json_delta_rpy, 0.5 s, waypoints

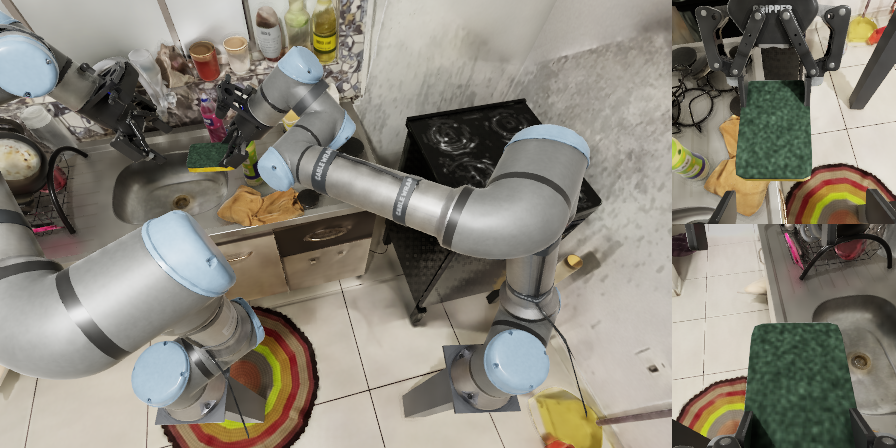R 464 266 393, -3 66 -75, 100 3 -1, 65. L 436 369 454, 3 -53 -84, -100 -6 0, 87. Camera -128 30 1039, 52 -3 -85, -3 -100 2

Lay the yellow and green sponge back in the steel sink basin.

{"right": {"position": {"x": -21.5, "y": 18.8, "z": 12.0}, "rotation": {"roll": 0.4, "pitch": 0.0, "yaw": 1.6}, "grip": 0.28}, "left": {"position": {"x": -0.1, "y": 0.0, "z": -0.1}}}
